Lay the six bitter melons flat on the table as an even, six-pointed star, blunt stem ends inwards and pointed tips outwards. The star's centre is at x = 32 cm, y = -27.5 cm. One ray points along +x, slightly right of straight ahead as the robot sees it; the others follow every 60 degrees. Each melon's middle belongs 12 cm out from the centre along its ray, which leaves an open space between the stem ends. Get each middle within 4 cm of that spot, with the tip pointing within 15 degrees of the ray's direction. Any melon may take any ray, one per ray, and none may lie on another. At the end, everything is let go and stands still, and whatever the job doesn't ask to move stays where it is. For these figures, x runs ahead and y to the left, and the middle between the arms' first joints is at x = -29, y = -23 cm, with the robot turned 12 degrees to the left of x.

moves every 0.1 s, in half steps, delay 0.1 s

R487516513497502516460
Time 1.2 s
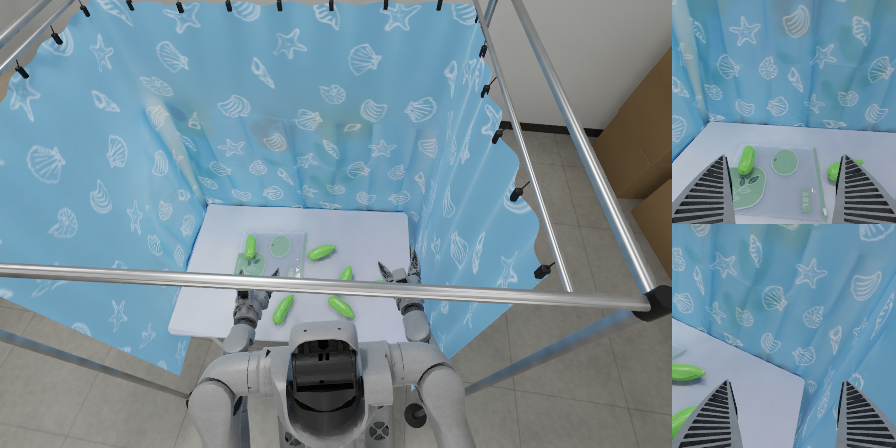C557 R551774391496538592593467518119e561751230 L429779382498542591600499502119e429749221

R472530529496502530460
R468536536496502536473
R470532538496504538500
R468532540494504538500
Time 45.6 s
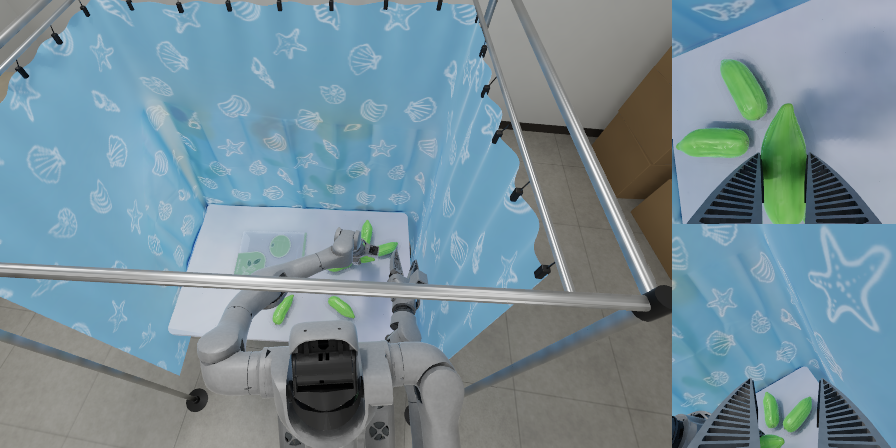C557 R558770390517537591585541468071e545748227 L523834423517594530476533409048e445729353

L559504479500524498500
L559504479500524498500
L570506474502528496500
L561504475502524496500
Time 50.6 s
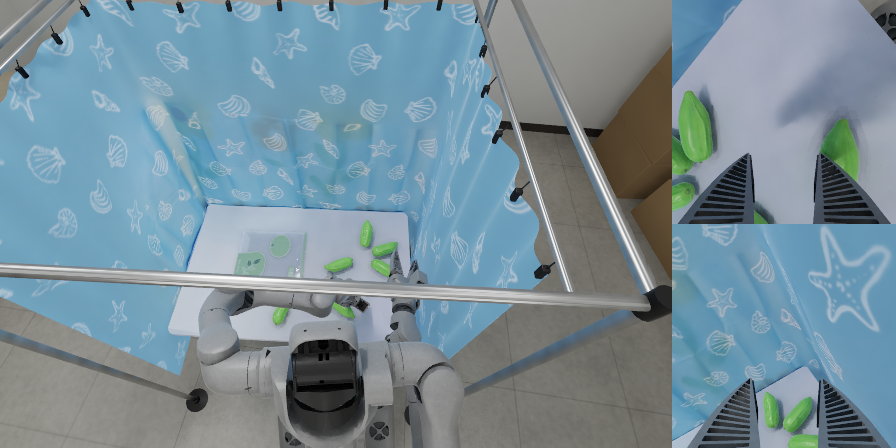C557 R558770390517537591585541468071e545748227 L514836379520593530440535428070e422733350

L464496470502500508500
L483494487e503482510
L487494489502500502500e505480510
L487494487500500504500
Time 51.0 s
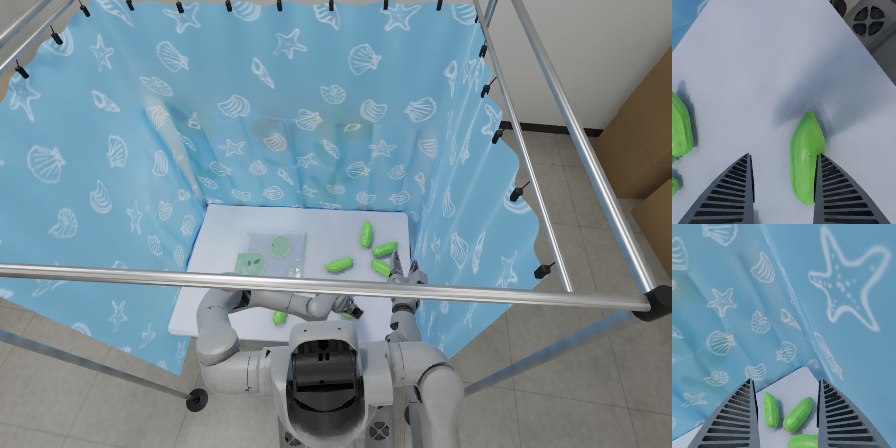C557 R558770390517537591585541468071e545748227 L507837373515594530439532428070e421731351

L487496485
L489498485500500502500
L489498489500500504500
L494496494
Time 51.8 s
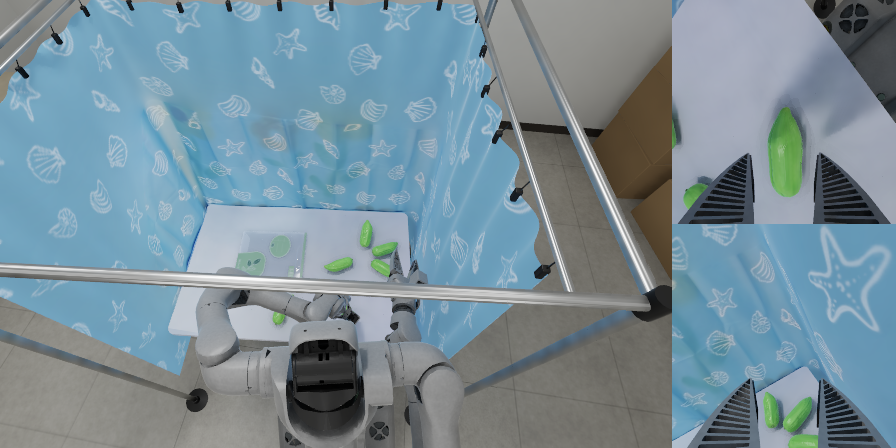C557 R558770390517537591585541468071e545748227 L502837368511595528438528427070e422728353

L502496498
L502496500
L504498502
L504498502
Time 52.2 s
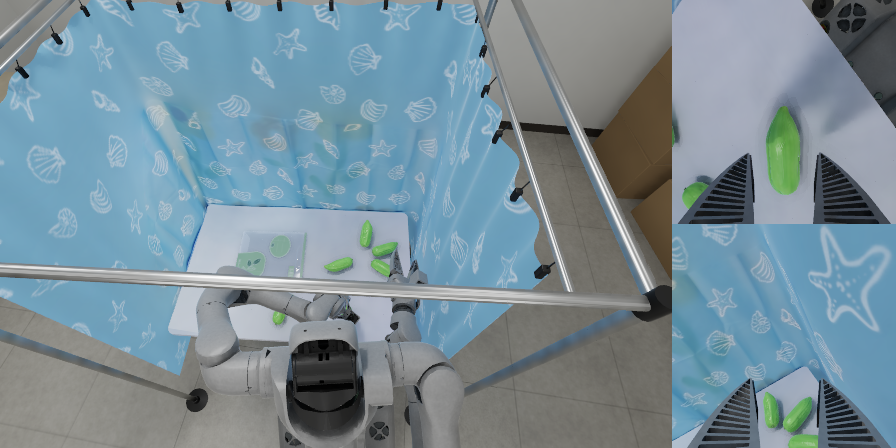C557 R558770390517537591585541468071e545748227 L501836367510595528438528427070e423727354

L502498502
L504498502
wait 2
L504520504
L506536508
L506538504500502500500
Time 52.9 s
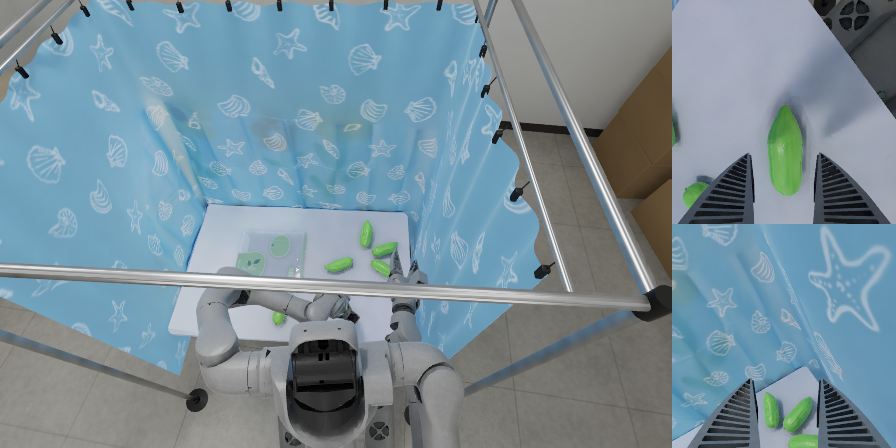C557 R558770390517537591585541468071e545748227 L502838369510595529438529427070e423728353

L504524498
L504520498
L506522500
L506520500
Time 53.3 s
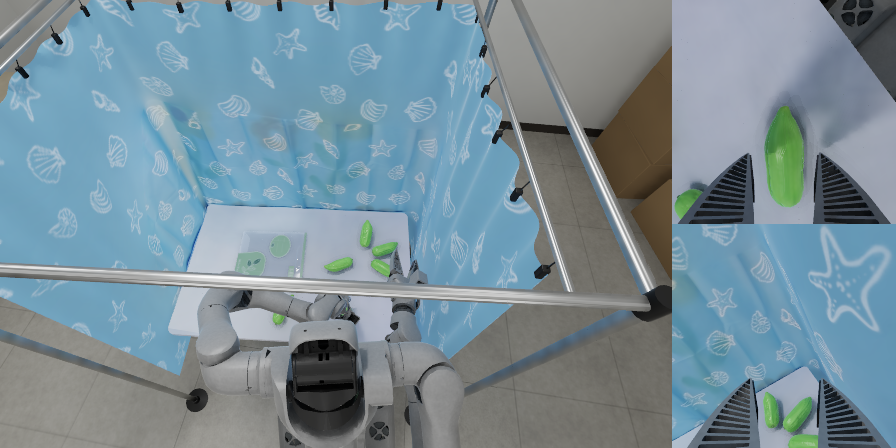C557 R558770390517537591585541468071e545748227 L502843370510595529437529428070e423731352

L506518498
L504514498
L504514498
L504514498
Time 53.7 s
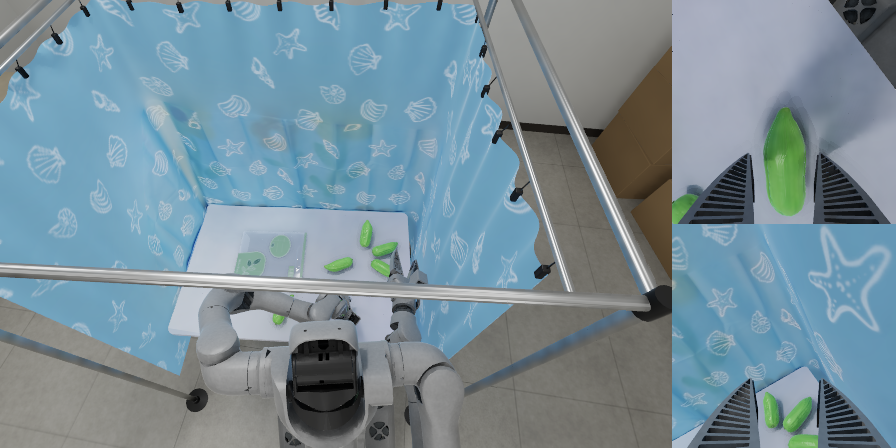C557 R558770390517537591585541468071e545748227 L503846371510595529437529428070e424733351

L504512496
L504508496498502500495
L504508496498502500495
L504506496498500500491
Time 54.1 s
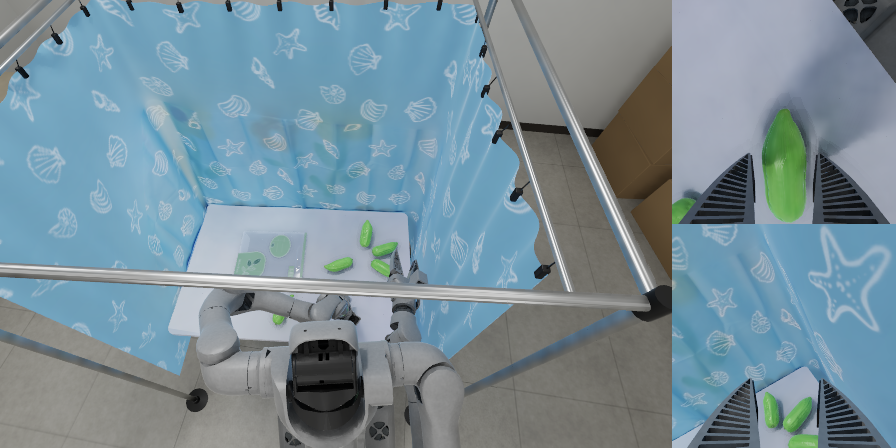C557 R558770390517537591585541468071e545748227 L503848371510595529437529428066e424733351

L502504496498500500491
L502502496500500500491
L502502496500500500491
L500502498500500500491
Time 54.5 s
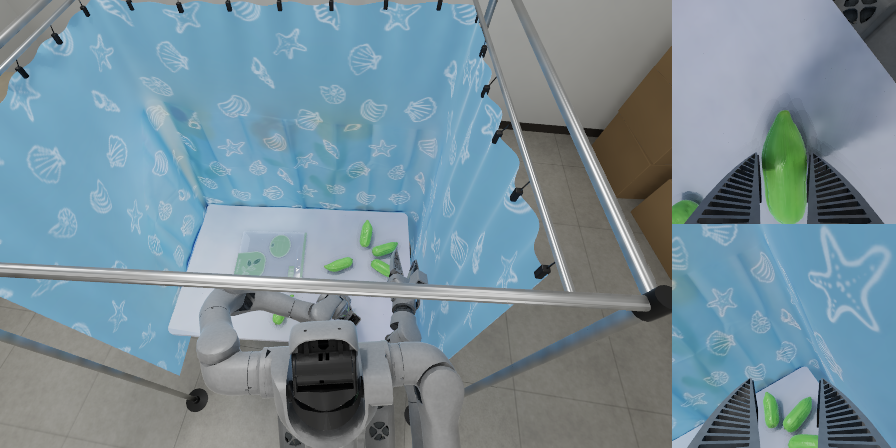C557 R558770390517537591585541468071e545748227 L503849371510595529437529428051e424734350

L500500500500500500491
L500500500500500500491
L500500498500500500495
L504462504496506498495
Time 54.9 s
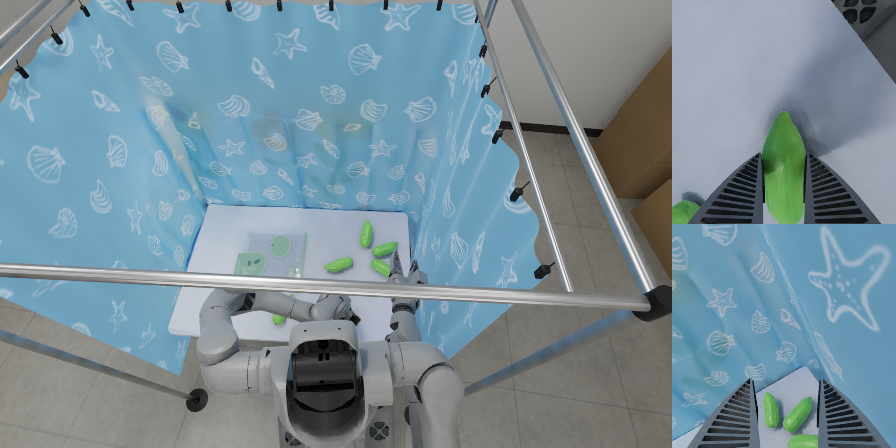C557 R558770390517537591585541468071e545748227 L504849371510595529437529428045e424733351

L507424510494512498495
L514440531494524494505
L520476537492534492500
L514496539492536494500
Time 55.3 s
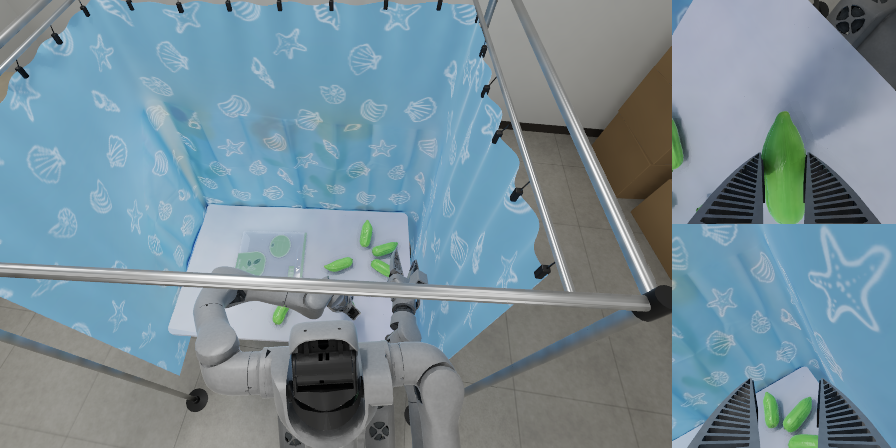C557 R558770390517537591585541468071e545748227 L507839373517596523429528435045e419725353

L516496541492536494500
L520496543496538494500
L520496545498538492500
L522494541500538492500
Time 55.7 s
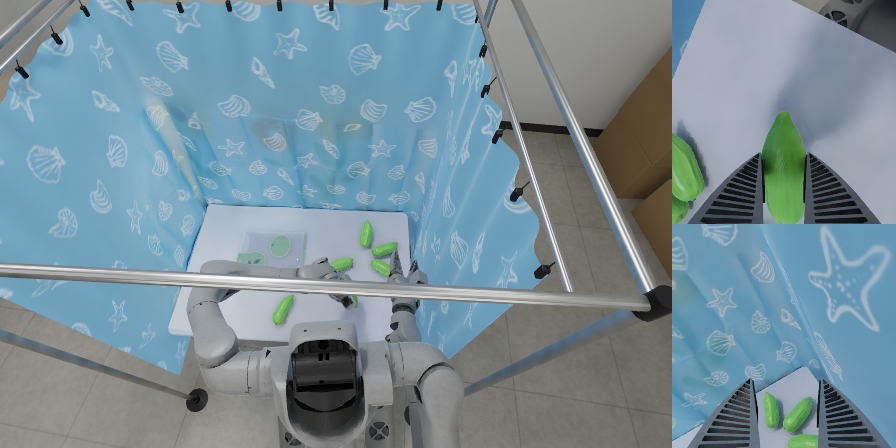C557 R558770390517537591585541468071e545748227 L511839381527596513416529455045e414719355

L524494543502538492500
L526494539506538494500
L524494539508538494500
L526496541510538497500
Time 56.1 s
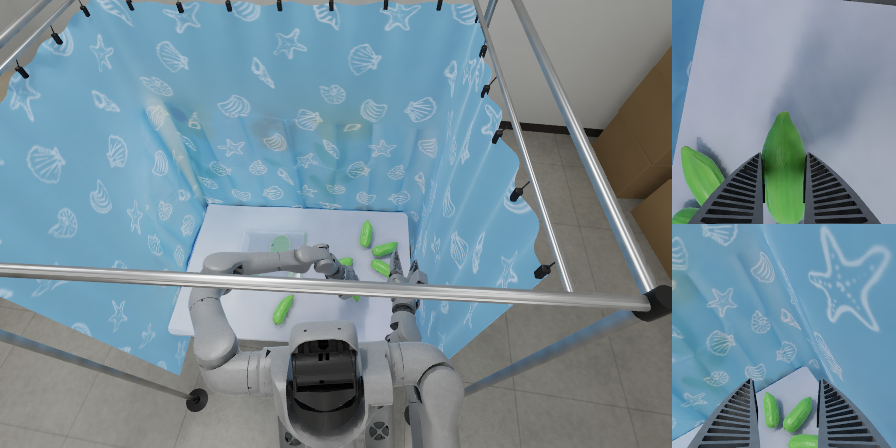C557 R558770390517537591585541468071e545748227 L516839389534594507409535479045e418714357

L524496541512538499500
L526500539514538499500
L524504539514536499500
L515502521508522500500
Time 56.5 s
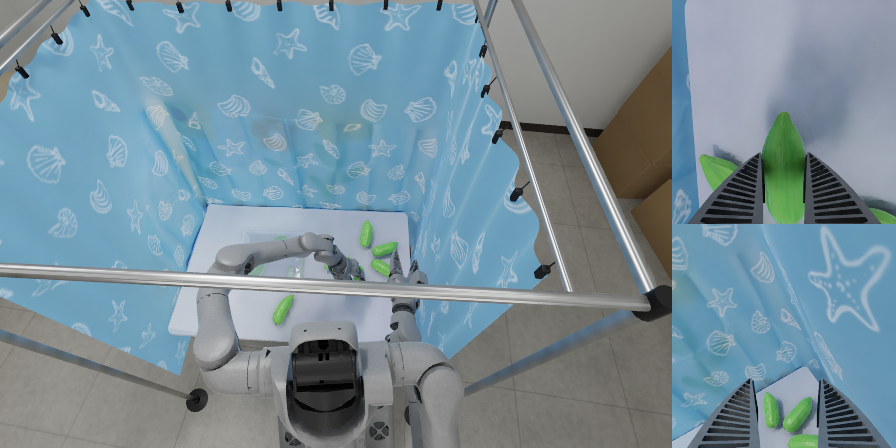C557 R558770390517537591585541468071e545748227 L520839398538592506408538506045e427711360

L508512506504510502500
L502524504502506500500
L502528500
L500524496502504502500
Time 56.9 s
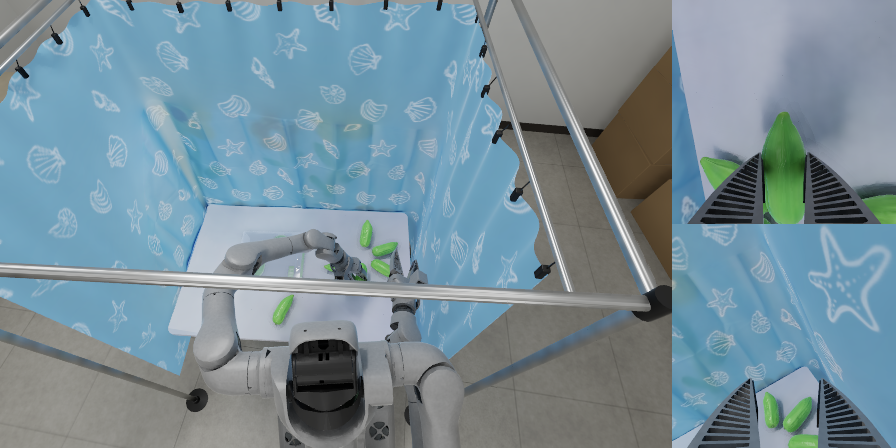C557 R558770390517537591585541468071e545748227 L522842401539592506408538514045e433711360

L500520496
L502516498
L500514500
L500510498
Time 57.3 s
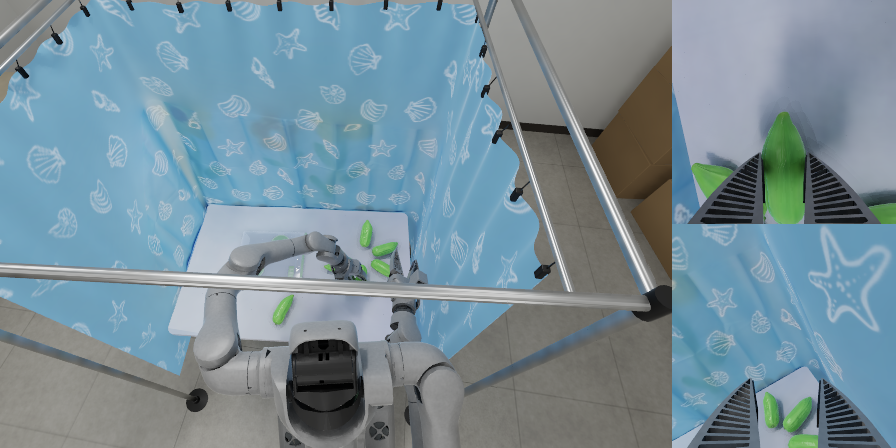C557 R558770390517537591585541468071e545748227 L522845400538592506408537515045e435713360

L500510500
L500512500
L498510496
L498506494500504500525
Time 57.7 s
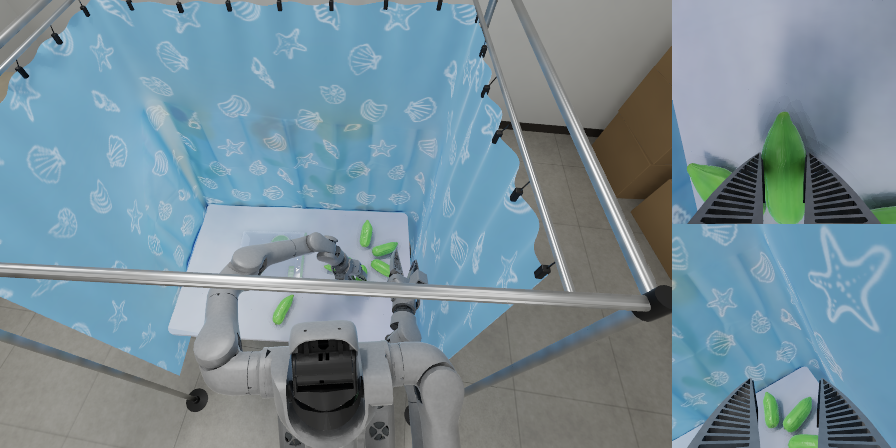C557 R558770390517537591585541468071e545748227 L523847401538592507408537515045e436714360

L498506496500504500525
L498504498500502502515
L498504496
L498502496e494506498
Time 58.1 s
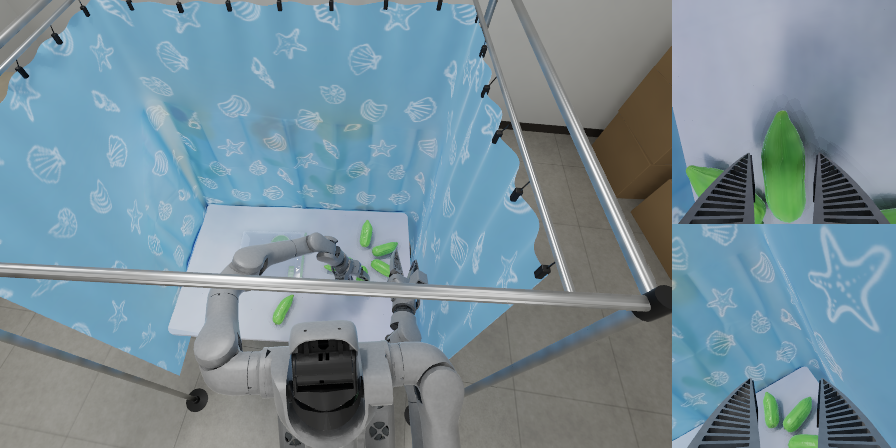C557 R558770390517537591585541468071e545748227 L523848401538592506409537516069e437715359

L498502496
L496504496
L496502500
hold
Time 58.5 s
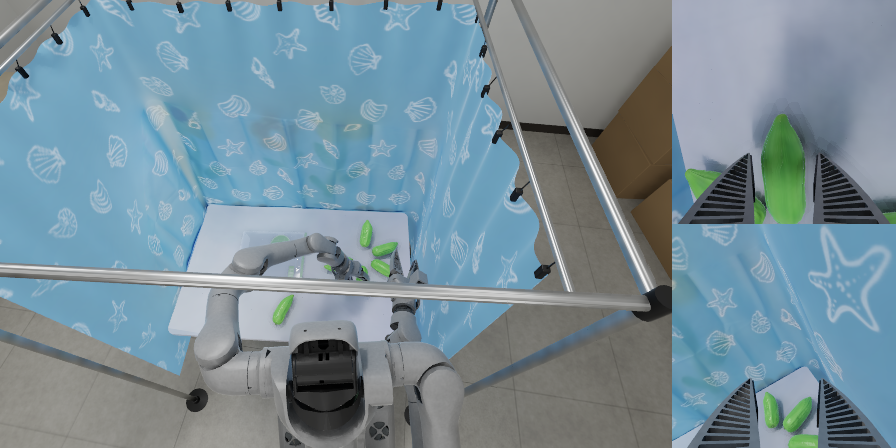C557 R558770390517537591585541468071e545748227 L523848400538592506408537516069e437715359

hold
hold
hold
hold
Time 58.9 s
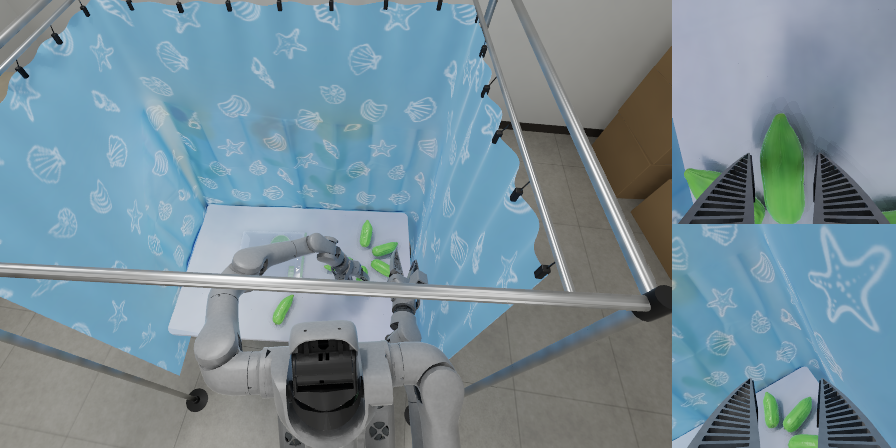C557 R558770390517537591585541468071e545748227 L522848400538592506408536517069e436715359

L480458499
L460418498
L442426503502502498500
L434456500504504498500
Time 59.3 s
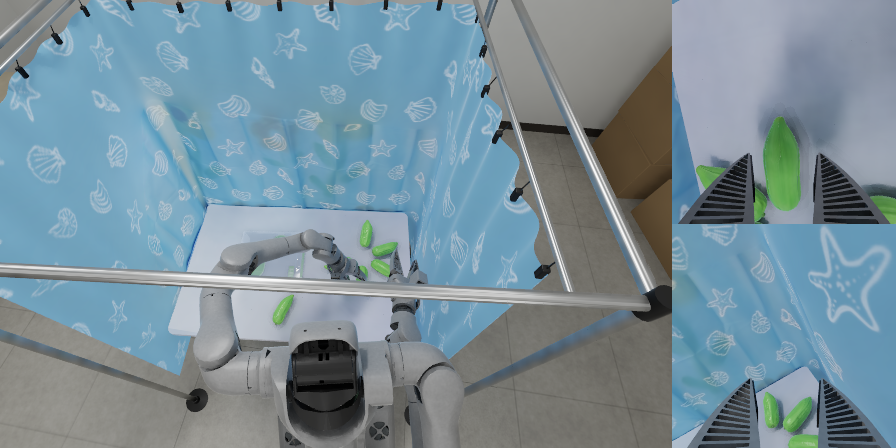C557 R558770390517537591585541468071e545748227 L517839398538592505409536518069e428711360

L438474495
L439486489502504502500
L433496484502508502500
L445498485502506500500
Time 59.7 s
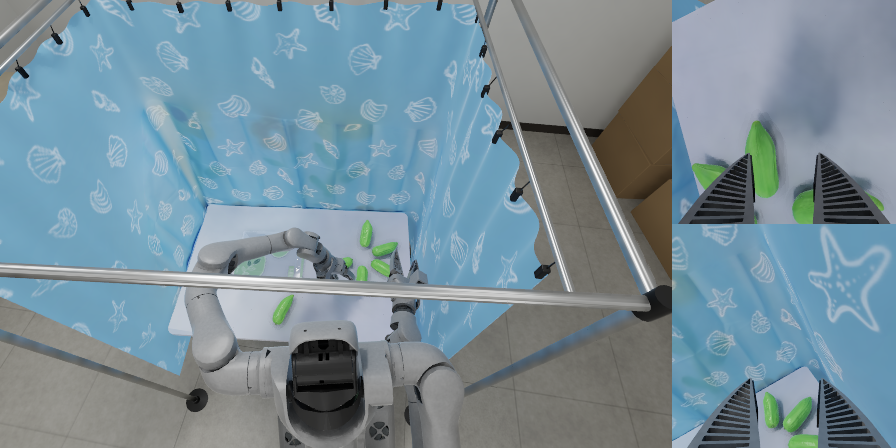C557 R558770390517537591585541468071e545748227 L505835396537593505409536522069e415706358

L443498485502506500500e445498479
L437498480502506500500e439498475
L443502477500504500500
L443502479502506500500
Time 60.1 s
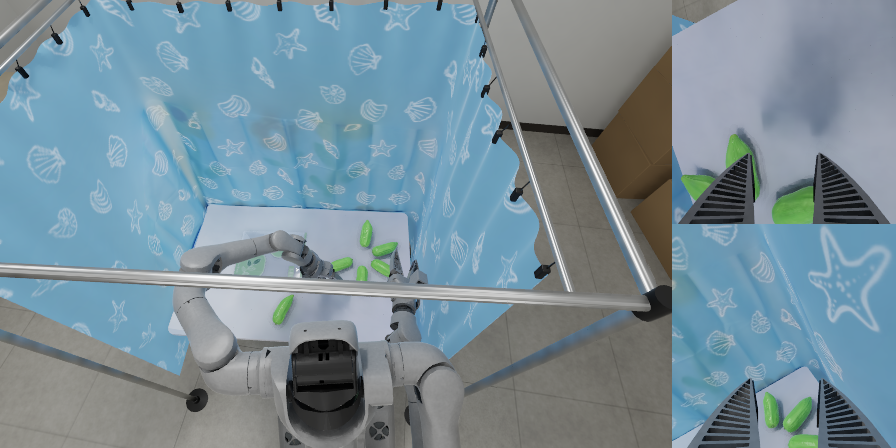C557 R558770390517537591585541468071e545748227 L493835393537593505410535527069e404705354

L435500478504508500500
L443498483
L445498485502504498500
L437498482504506498500
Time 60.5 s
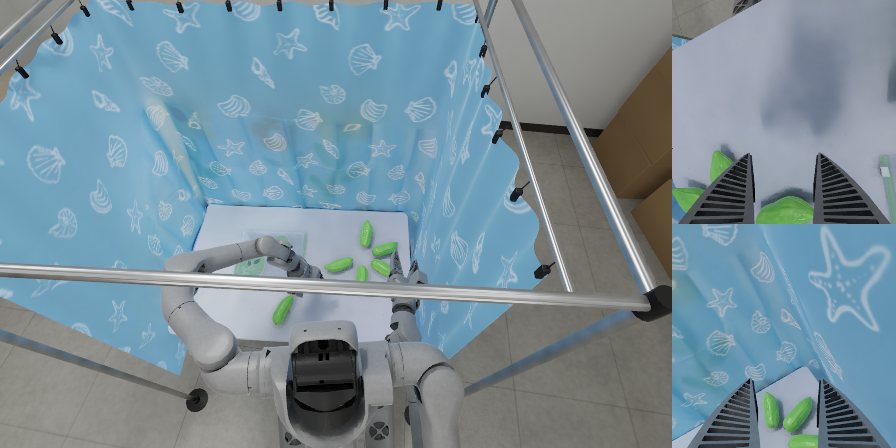C557 R558770390517537591585541468071e545748227 L481835389537593505411534531069e395703349

L443500483502504500500
L443498483502504500500
L437498480504508498500
L445498481504506498500
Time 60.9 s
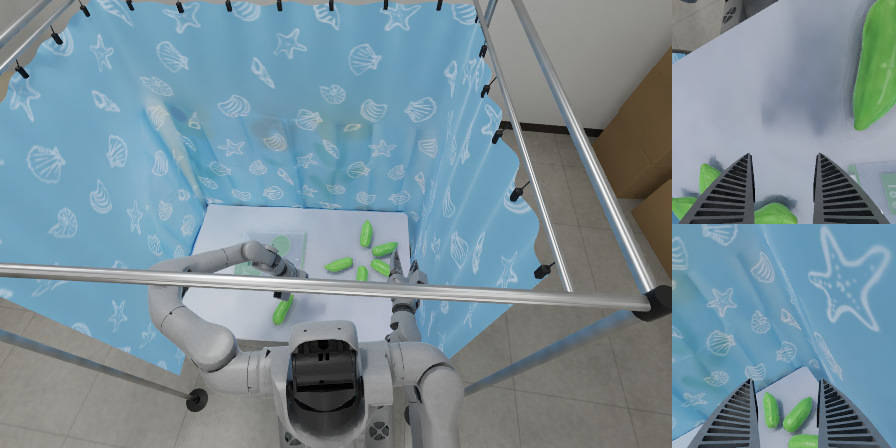C557 R558770390517537591585541468071e545748227 L469836385538592506413533537069e387701343

L445498481504504500500
L437498480504506500500
L445498483e464500456
L445498483504504498500e465500452
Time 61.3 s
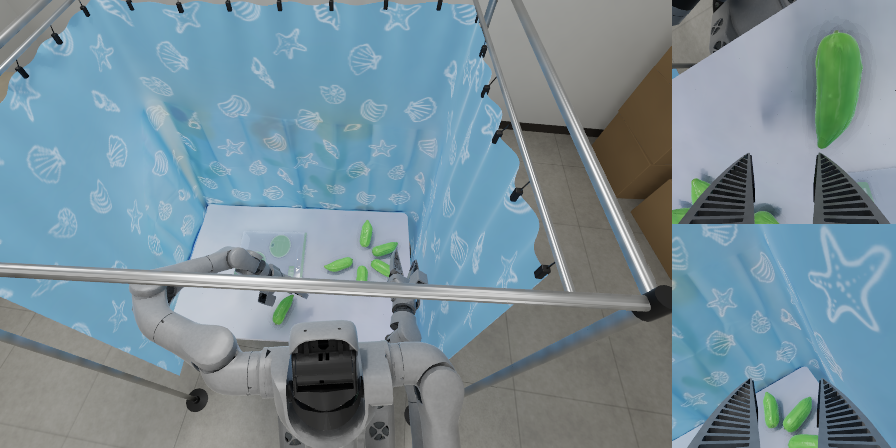C557 R558770390517537591585541468071e545748227 L457835382538592508415532542069e380699335

L442506469502506498500
L445504475502504498500
L470498490
L478498493502500500500
